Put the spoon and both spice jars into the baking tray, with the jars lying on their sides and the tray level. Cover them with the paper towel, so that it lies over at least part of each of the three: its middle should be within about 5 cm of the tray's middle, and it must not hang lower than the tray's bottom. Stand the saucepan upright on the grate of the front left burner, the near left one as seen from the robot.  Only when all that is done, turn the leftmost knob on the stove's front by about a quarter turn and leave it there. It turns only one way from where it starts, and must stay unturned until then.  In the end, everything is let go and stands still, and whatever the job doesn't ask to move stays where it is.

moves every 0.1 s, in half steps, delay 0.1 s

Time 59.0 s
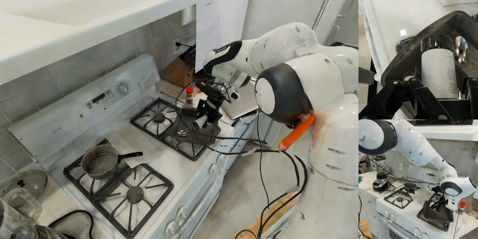C546 R524674408457583465446507584045e565559327

R492570515488506501490
R490558519492504503490
R489550524
R487544526
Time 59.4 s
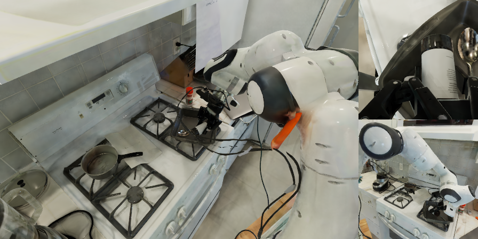C546 R525683407455581462449512585045e563563331

R487540526
R487536524
R489536524
R491536523
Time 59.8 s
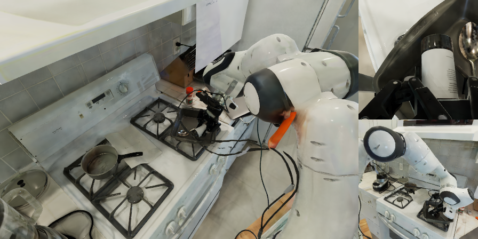C546 R525687407455581462450513586045e562564333

R491536523
R491532523
R489526524
R489520524
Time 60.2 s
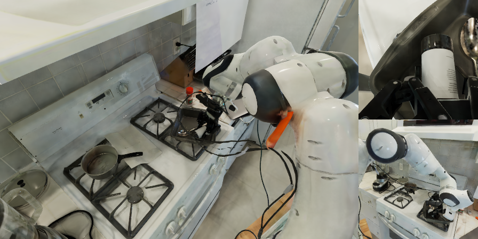C546 R525690407455581462450513586045e562566334

R489516524
R489516524
R491516521500496504514
R492516519500498504513
